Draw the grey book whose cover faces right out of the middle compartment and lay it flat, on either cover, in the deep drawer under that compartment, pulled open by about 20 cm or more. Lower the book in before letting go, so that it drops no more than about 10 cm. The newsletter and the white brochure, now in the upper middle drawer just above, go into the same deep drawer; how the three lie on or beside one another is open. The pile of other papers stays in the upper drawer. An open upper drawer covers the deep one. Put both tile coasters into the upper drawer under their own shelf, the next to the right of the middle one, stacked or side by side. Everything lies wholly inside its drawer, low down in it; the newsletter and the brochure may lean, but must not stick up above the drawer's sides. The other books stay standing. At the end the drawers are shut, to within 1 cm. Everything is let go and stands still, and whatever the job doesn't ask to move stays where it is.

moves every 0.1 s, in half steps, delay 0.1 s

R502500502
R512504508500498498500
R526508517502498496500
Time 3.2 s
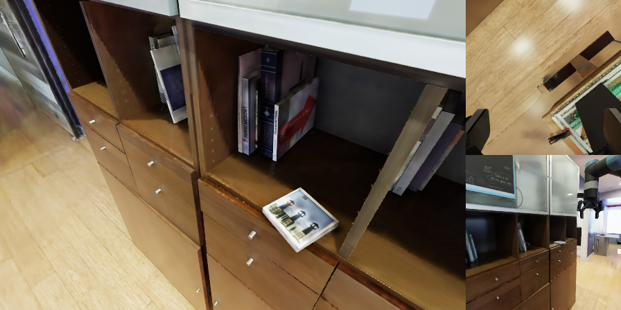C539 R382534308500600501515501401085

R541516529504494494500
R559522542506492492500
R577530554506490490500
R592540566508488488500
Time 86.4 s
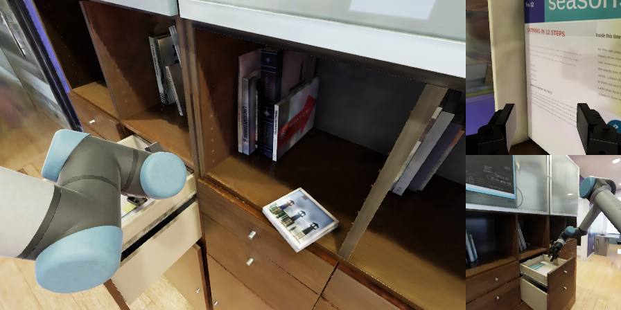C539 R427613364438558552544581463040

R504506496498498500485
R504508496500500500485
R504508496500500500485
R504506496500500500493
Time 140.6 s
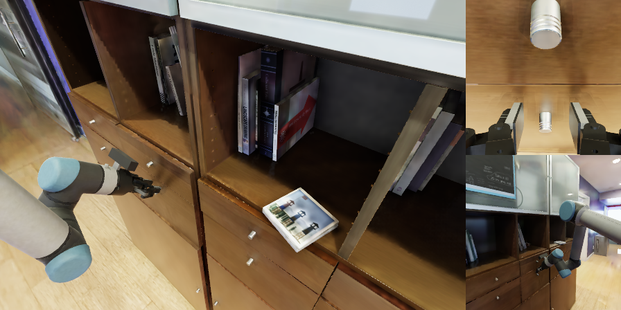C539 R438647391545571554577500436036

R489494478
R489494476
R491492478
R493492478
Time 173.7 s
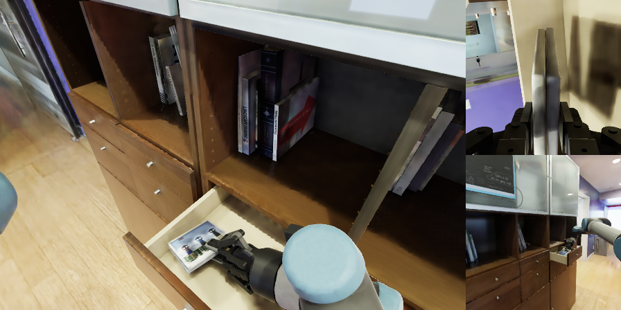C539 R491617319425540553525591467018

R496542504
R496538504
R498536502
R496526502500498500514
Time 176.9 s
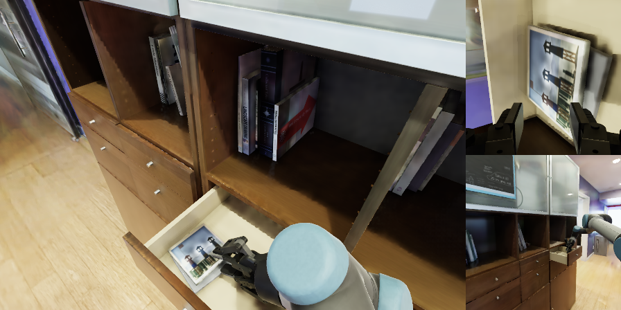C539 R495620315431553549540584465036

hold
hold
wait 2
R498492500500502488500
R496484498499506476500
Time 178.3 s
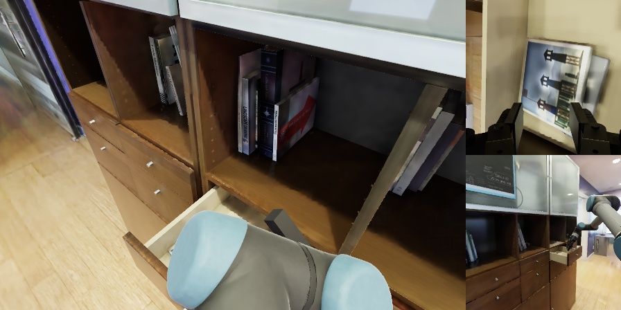C539 R494612314459573554562566458036

R492464492499514456500
R490466490499514456500
R490468488497514460500
R488470488497514462500
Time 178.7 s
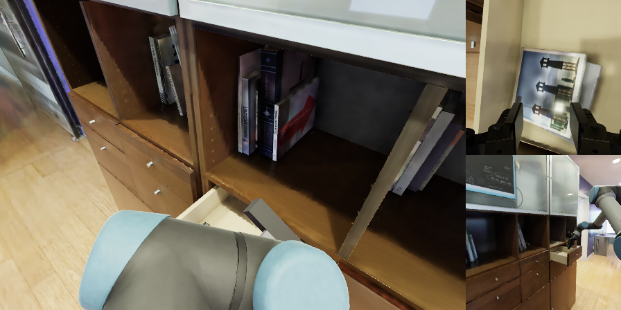C539 R493608313477580556571553453036

R484472482497514460500
R483472478497514460500
R483476478497512464500
R481480473495510468500
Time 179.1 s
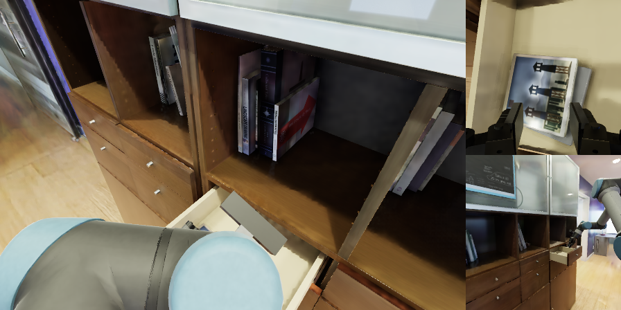C539 R491604311493583556575541448036

R477486469495508470500
R475490465495508472500
R473492461495508474500
R475494465495508476500
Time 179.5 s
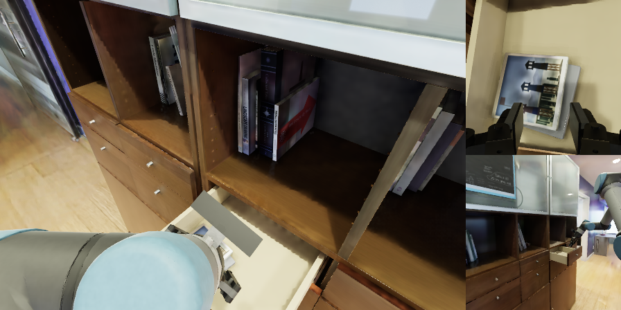C539 R489602307506584554578530445036

R475496463495506478500
R473496463495506480500
R473498461495506480500
R471498461492506482500
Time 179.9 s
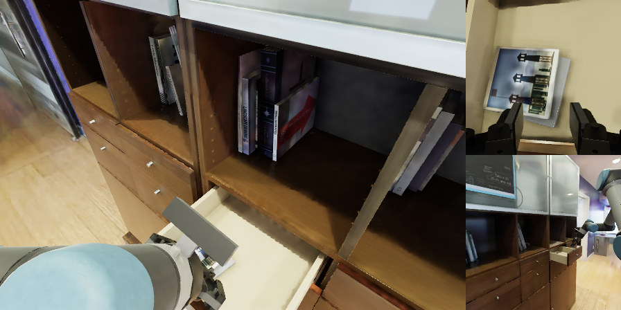C539 R486602303515584552579522442036

R475500463494506484500
R475500463494506484500
R475500463494506482500
R473500461494506482500
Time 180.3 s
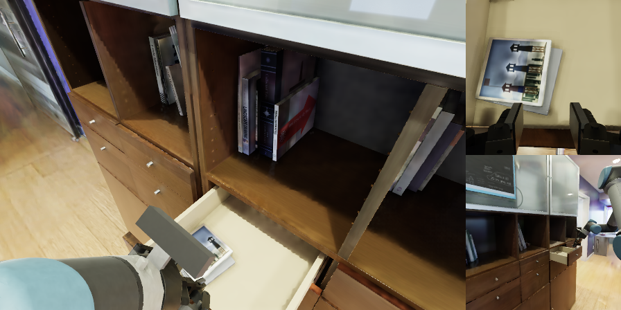C539 R482602298522584550578515440036

R471502459492506482500
R473502461492504482500
R475510465494504484500
R477516469494504486500
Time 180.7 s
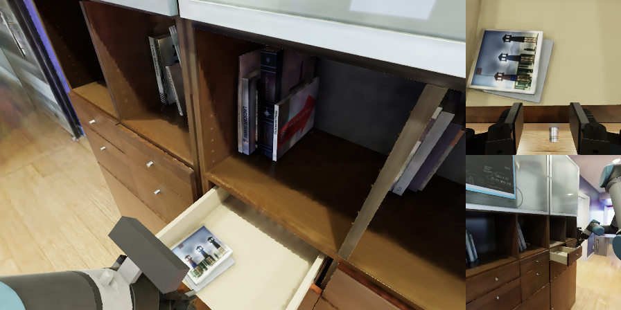C539 R479602294530583547578507438036

R481522473496504488500
R483526476496504490500
R485528478496502490500
R488526484498502494500
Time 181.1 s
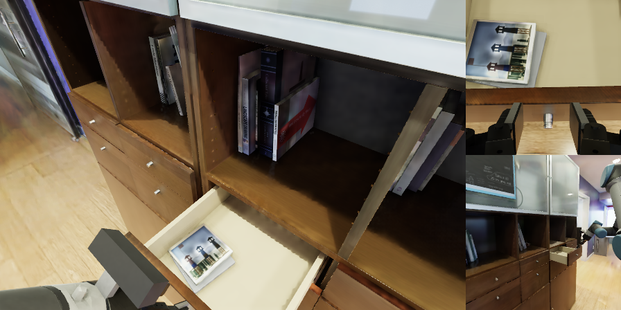C539 R477604291535582545577502436036

R490526488
R494526492
R494528496
R496528498
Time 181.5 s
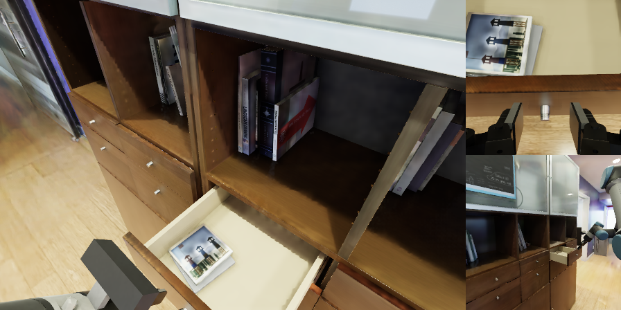C539 R476606289537582544577501436036

R496528498
R498526500
R498524500
R498522500
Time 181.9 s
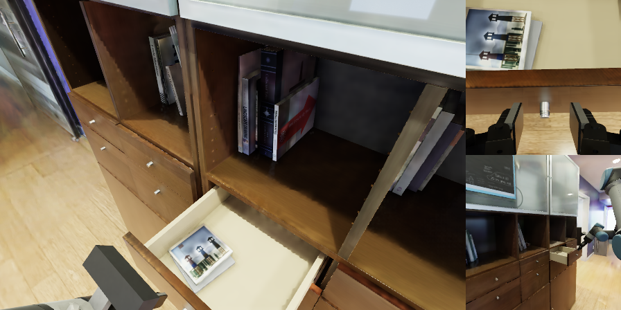C539 R476609289537582544577500436036

R498520500
R498518500
R498518500
R498516500
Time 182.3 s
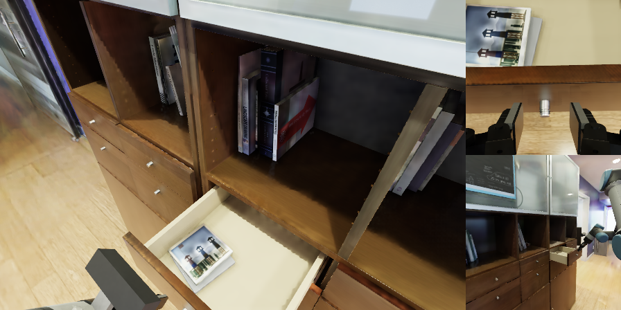C539 R476610289537582544577500436036

R498516500
R498516500
R498514500
R498514500
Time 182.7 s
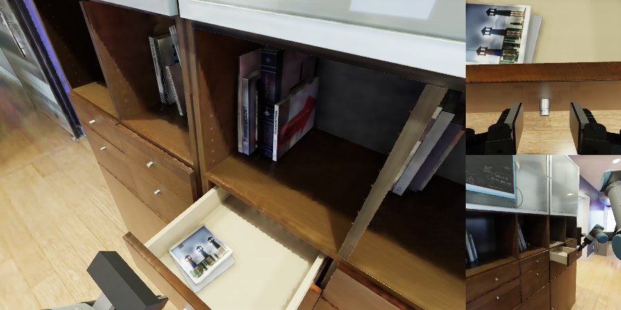C539 R476611289537582544577500436036

R498514500
R498514500
R498514500
R498514500
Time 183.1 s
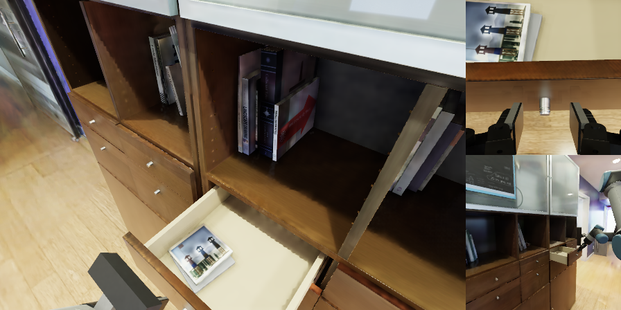C539 R476612289537582544577500436036

R498516500
R498514500
R498512500
R498508500
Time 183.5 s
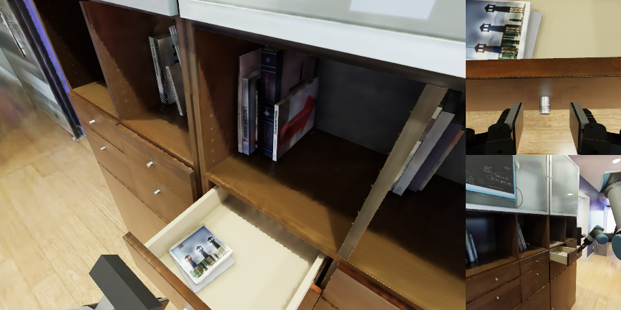C539 R476613289537582544577501436036

R498508500
R498506500
R498504500
hold
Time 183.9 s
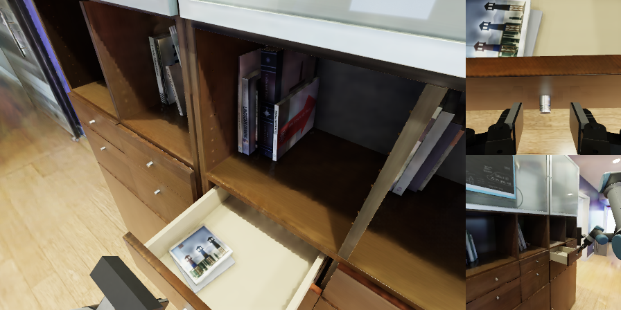C539 R476614289536582544577501436036

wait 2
R508502508
R516506516502500498500
R521510527
R527510533502500496500
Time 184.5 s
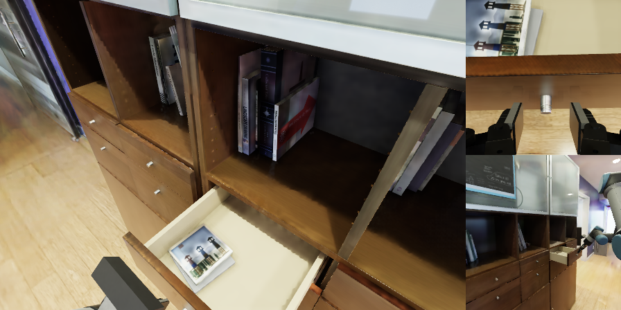C539 R477615290536582545577501436036

R529510535
R531506537502500496500
R533504539504500496500
R535502541
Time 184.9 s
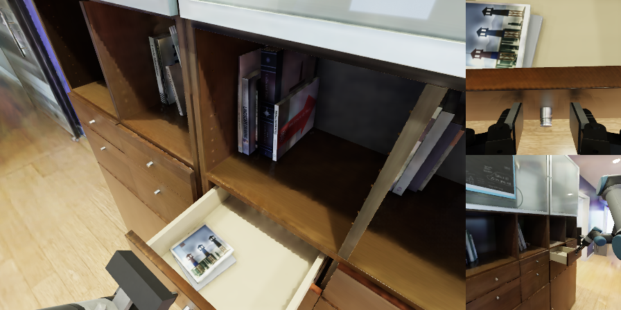C539 R480616294537581545577501436036

R535500541504500496500
R535500543504498496500
R531498539
R531498539504498496500
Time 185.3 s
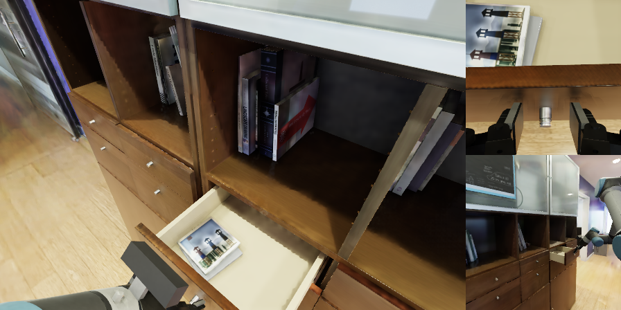C539 R483617298538580547577501436036

R533498539
R533498541504500496500
R535498543
R535498543504500496500
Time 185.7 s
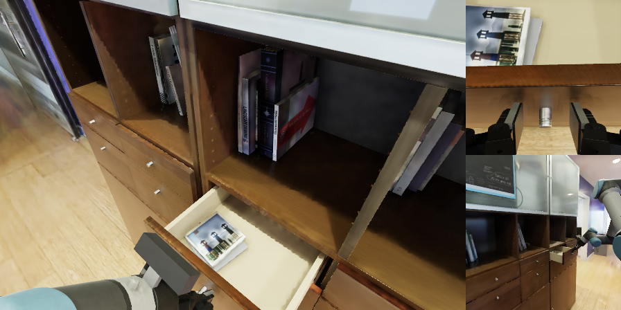C539 R487617302539579548577501436036

R535498543504500496500
R535498543504500494500
R535498543504500494500
R535496543504500496500
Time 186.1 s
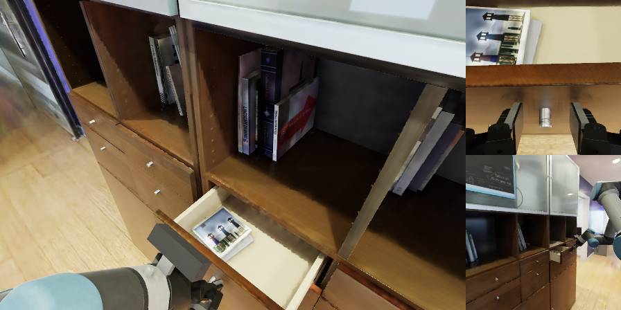C539 R491617307541577549577501436036

R535496545
R535496545504500496500
R535496545
R535496545504500496500
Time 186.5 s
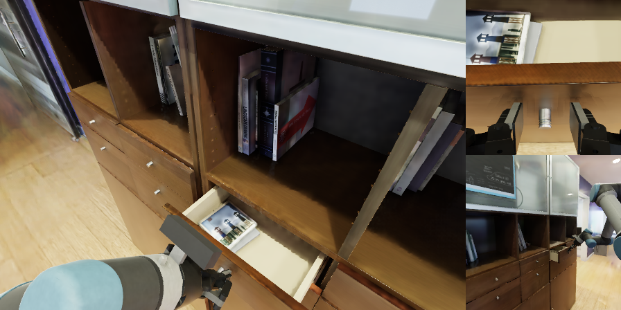C539 R495617311541576550576501436036

R535496545504498496500
R535498545504498496500
R535498545504498496500
R535498545504500496500
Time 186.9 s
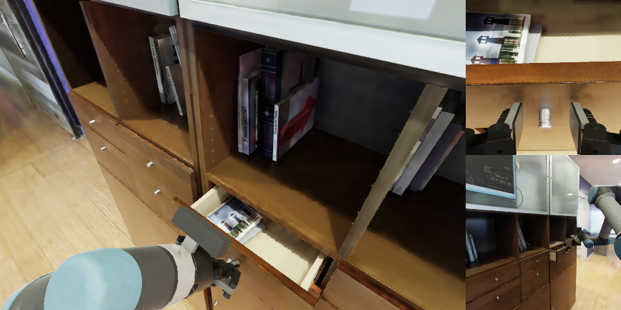C539 R499617316542575552577501436036

R531496541
R531496541504500496500
R531496541
R533496541504500496500
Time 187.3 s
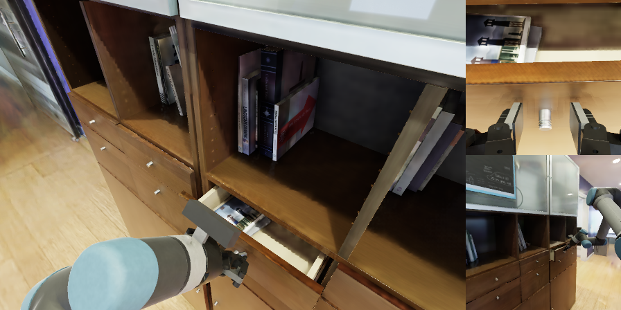C539 R502617320543573553577501436036

R533498543504500494500
R535496543504500494500
R535496545504500494500
R531496541
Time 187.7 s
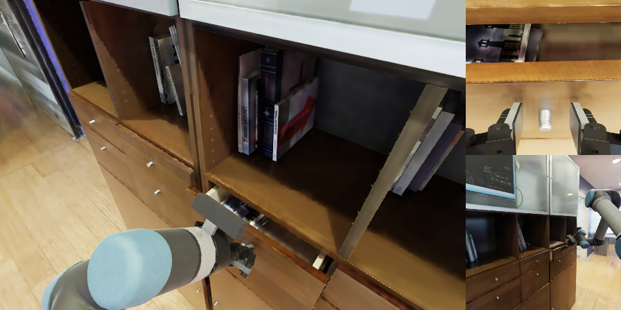C539 R506617325545572554577501436036

R529496539
R525496533
R521496529
R517496522
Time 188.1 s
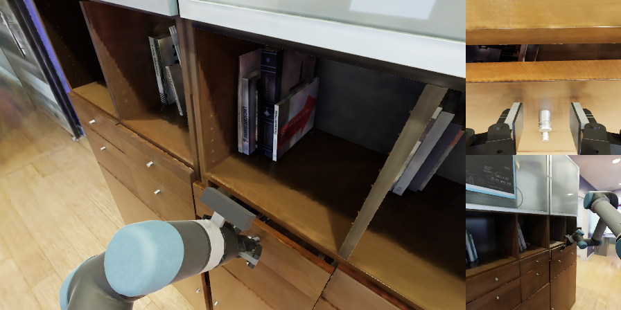C539 R509617329545571554576500436036

R514496518
R510496514
R506496510
R496494500500498500540
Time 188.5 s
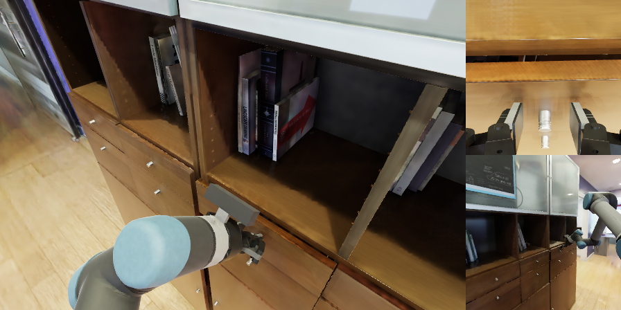C539 R510617330545571554576500436036

R488492490500498500540
R482488482500498500540
R479486475500500500540
R479484473500500500539
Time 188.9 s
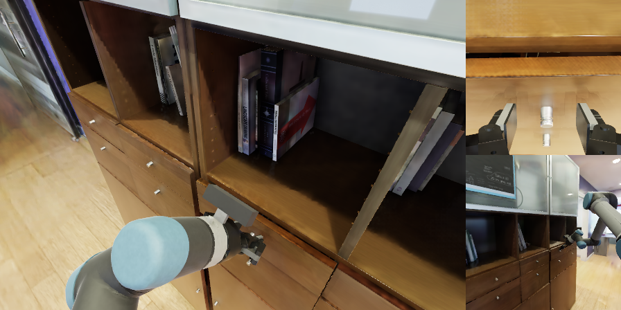C539 R509617329545571555577501436060

R479484473500500500525
R483486476500500500511
R485486478500500498509
R487486480
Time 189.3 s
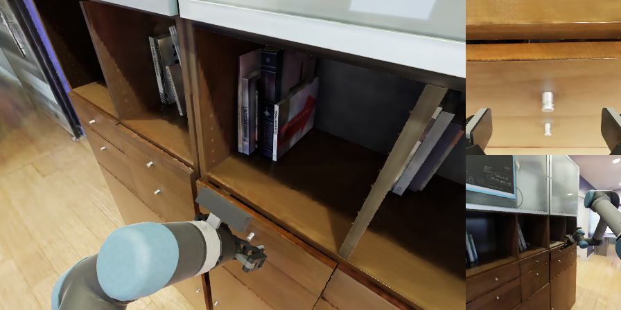C539 R506616326544571555577501436085

R487486480
R488486482
R488486484
R490488484
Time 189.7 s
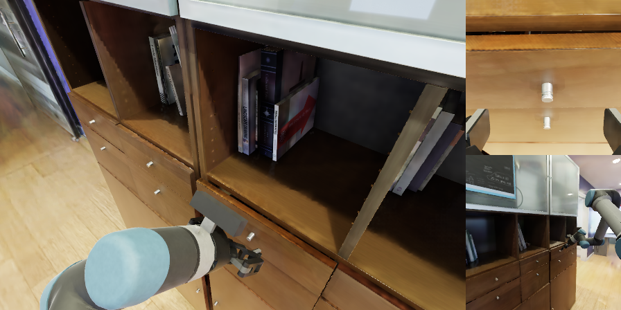C539 R504616324545571555577501436085

R490488486
R492488486
R492488488
R494488490
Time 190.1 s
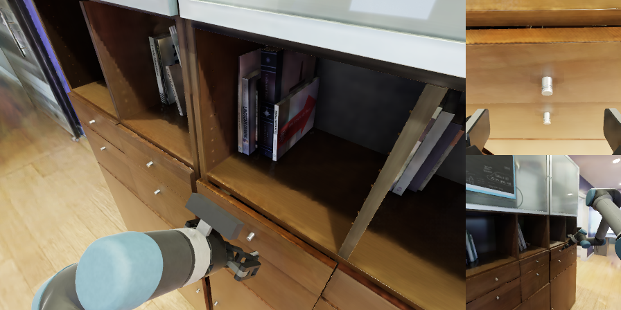C539 R503615322545571555577501436085

R494488490
R496490490
R496490492
R496490492
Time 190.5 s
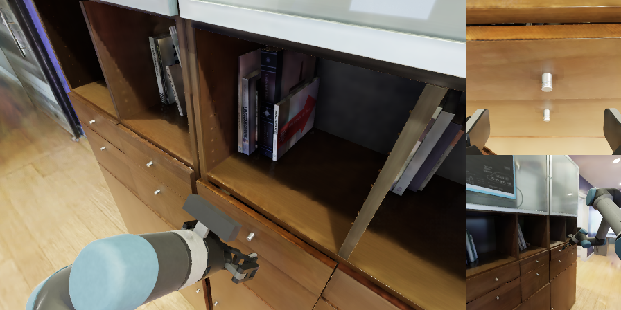C539 R502615322545571555577501436085

R496490492
R496490492
R496490492
R496490492
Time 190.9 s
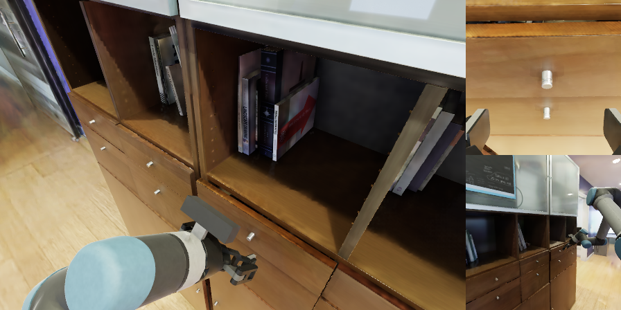C539 R502615321545571555577501436085

R496490492
R496490492
R496490492
R498490494
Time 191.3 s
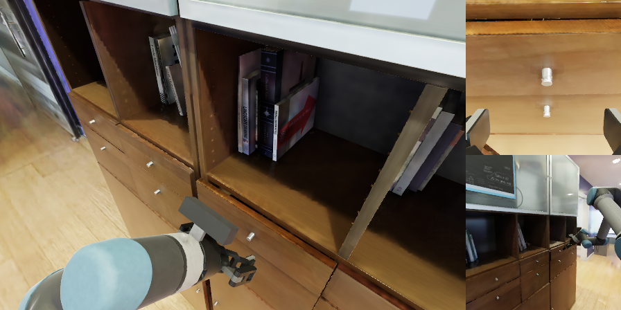C539 R501614320545571555577501436085

R498490494
R500492496
R500492498
R500492498
R500492498
R500492498
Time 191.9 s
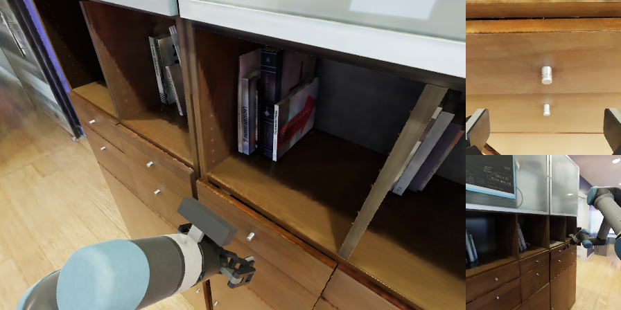C539 R501614320545571555577500436085

R500494498
hold
hold
hold
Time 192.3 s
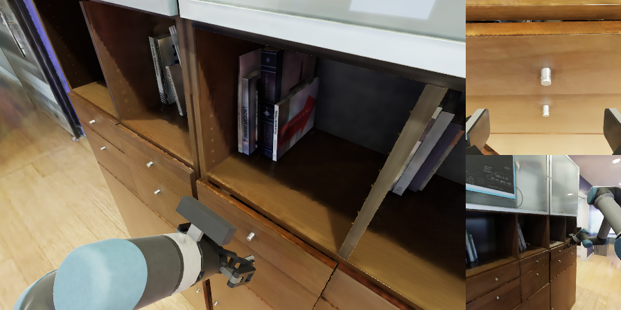C539 R501613319545571555577500436085

hold
hold
hold
hold
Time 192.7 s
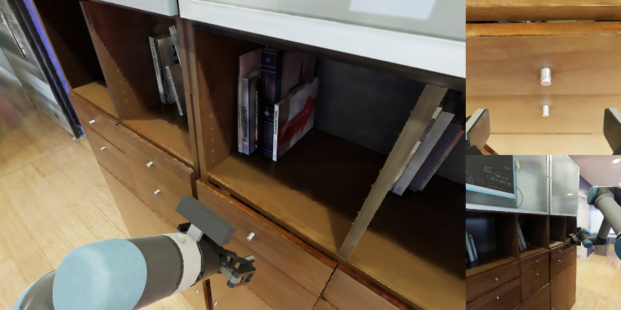C539 R501613319545571555577500436085

hold
hold
hold
hold
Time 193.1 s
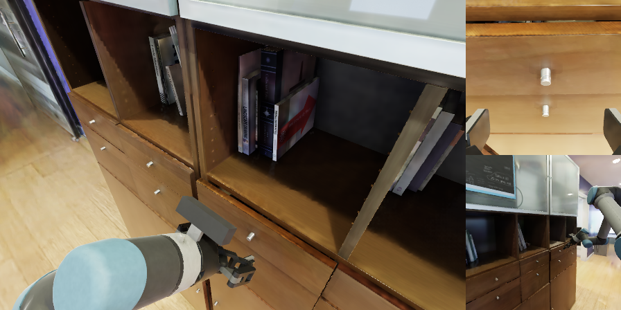C539 R501613319545571555577500436085

hold
hold
hold
hold
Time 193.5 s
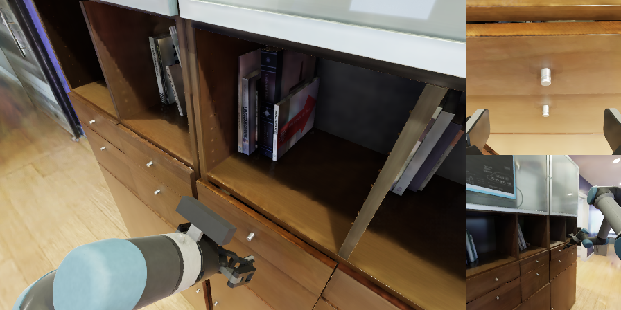C539 R501613319545571555577500436085

done
